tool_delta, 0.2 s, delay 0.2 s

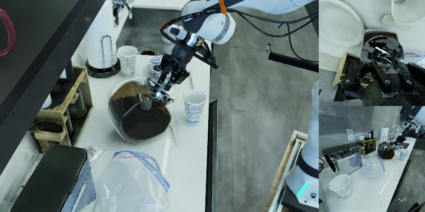R 17 737 961, -48 83 -27, 49 1 -87, 43. Camera 915, 0 66 75, 100 0 0

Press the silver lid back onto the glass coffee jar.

R505498511500502500460
